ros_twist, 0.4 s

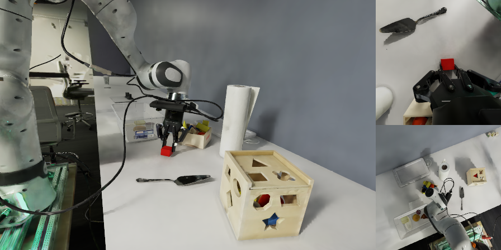R 456 5 24, -25 -23 -94, -67 74 0, 39. Camera 210 -636 350, 43 85 -31, 90 -44 5

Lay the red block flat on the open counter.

twist: {linear: {x: 0.004, y: -0.001, z: -0.002}, angular: {x: -0.01, y: -0.01, z: 0.00}}
gripper: {position: 0.051}
